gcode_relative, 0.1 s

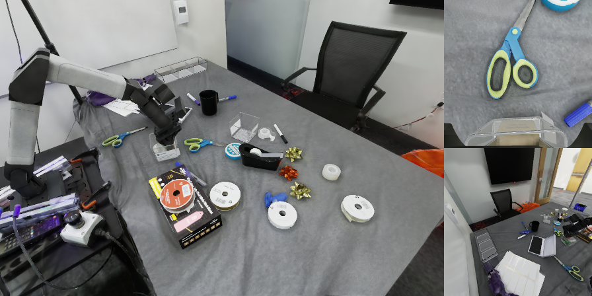R 457 -57 51, 39 -16 -91, -38 -93 0, 49. Camera 273 -728 608, 40 62 -67, 81 -58 -5

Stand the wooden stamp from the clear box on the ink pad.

G91 G1 X-1.3 Y0.1 Z14.1 A0.0 B0.3 C0.0 S47.1
